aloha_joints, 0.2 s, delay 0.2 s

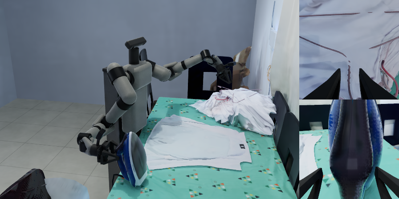R joints 44 -1 83 -125 41 12 -86, 226 -467 129, 98 22 -1, 22 -98 -2, 73. L joints 21 72 64 -108 31 65 -64, 449 556 232, 66 -12 -74, -19 -98 0, 26. Torso joints 640. Base. Camera 973 -1571 880, -44 83 -34, 88 47 0
[0.375, 1.249, 1.122, -1.887, 0.546, 1.132, -1.120, 0.29, 0.776, -0.015, 1.451, -2.174, 0.708, 0.218, -1.493, 0.81, 0.640, 0.000, 0.000, 0.000]

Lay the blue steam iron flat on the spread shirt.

[0.378, 1.263, 1.124, -1.920, 0.546, 1.172, -1.122, 0.30, 0.772, -0.015, 1.452, -2.174, 0.707, 0.207, -1.490, 0.36, 0.640, 0.000, 0.000, 0.000]
